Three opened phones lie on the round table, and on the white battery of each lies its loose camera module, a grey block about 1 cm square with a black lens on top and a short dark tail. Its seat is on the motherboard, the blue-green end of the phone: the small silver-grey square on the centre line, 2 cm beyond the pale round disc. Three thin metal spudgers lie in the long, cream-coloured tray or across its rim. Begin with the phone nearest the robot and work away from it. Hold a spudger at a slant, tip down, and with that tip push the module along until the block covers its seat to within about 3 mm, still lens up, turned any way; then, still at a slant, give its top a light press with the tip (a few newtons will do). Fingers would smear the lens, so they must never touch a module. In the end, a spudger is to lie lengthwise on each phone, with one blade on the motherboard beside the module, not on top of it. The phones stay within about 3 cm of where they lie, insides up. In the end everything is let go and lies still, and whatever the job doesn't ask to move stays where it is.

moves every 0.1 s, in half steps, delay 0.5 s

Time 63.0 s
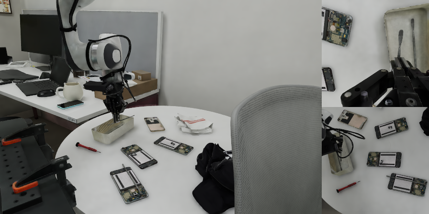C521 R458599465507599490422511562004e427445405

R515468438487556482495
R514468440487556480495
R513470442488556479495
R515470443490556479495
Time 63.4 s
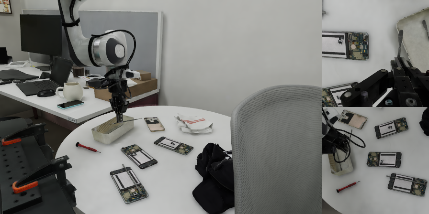C521 R463596457506598482442519579004e426442403

R515474443491556478495
R517476444492556476495
R516478445493556474495
R515482447493556474495
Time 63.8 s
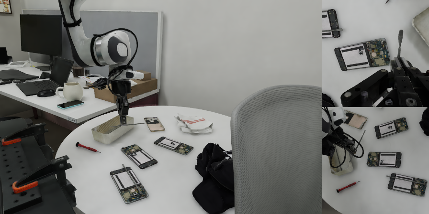C521 R468596449509596473466529590004e423442404

R515484447494554472495
R515486447494554472495
R516488445495554471495
R515488447495554469495
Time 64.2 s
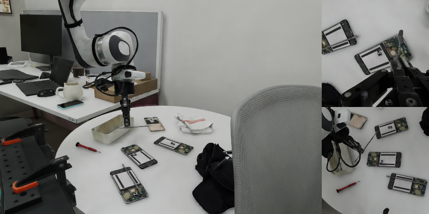C521 R473594441511593466494535593004e421441405

R518490446495552469495
R518492446496552467495
R518494446498552468495
R519498444499550466495
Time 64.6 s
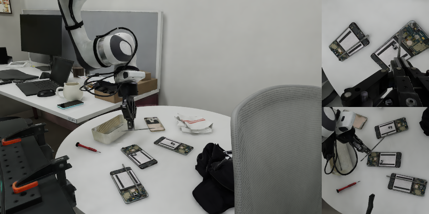C521 R478593434514590459522537590004e418442407

R517504444497550465495
R519510444497550465495
R514520453498546468495
R511524461497542470495
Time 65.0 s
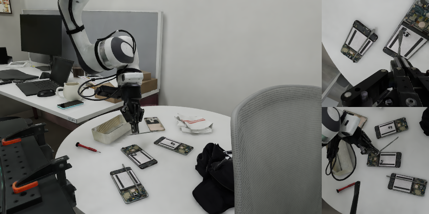C521 R482594426517587453549534580004e415445409

R509526473500536473495
R506518487499526479495
R504516496499522484495
R502512501500518487495
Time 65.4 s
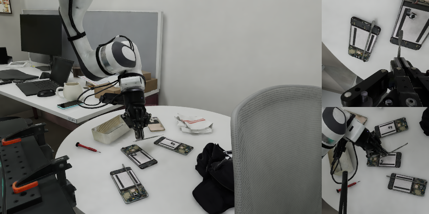C521 R487595418520583447571525566004e413449412

R502510501500518487495
R500508500501518489495
R498508499501516489495
R497508501500516491495
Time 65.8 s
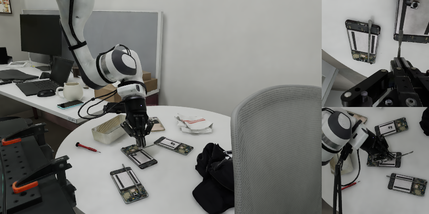C521 R489600413521580443582517554004e412455415

R496504503500514491495
R496500503499512493495
R496496504500510496495
R494494504500508496495
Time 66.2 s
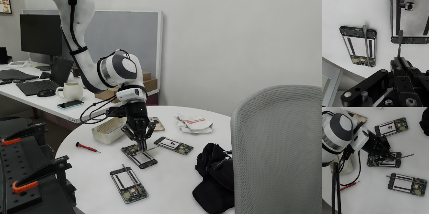C521 R489603413521579442586513549004e411458416

R494492504500508496495
R495490502499508497495
R495492502
R496494503
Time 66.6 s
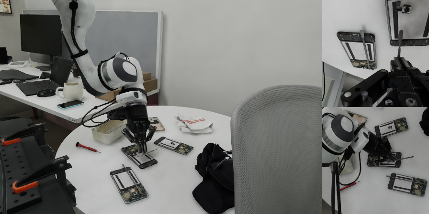C521 R490605413521578441589510545004e411461417

R497496501
hold
hold
hold
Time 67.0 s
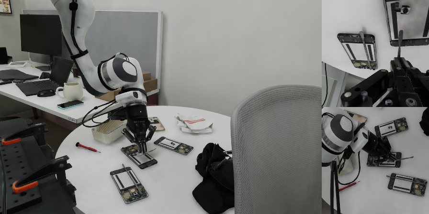C521 R489605413521577440590509543004e411461417

R499504502
R498508504502500501495
R496510507
R496514509504498502495
